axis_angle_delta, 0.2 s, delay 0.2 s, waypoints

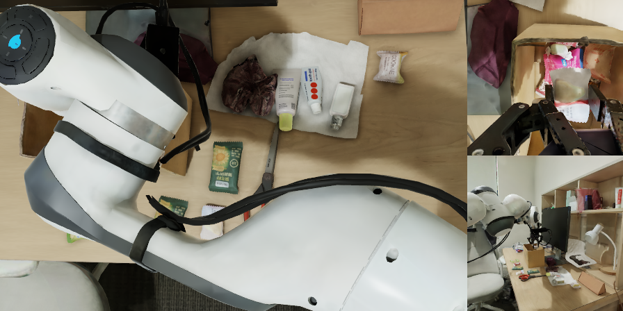R 704 364 172, 12 6 -99, -98 19 -11, 42. Camera 469 132 868, 19 12 -97, -14 -98 -15

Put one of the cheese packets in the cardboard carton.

position: -0.1 0.0 0.3; rotation: -0.26 0.95 -0.18 0.7; gripper: 4.2
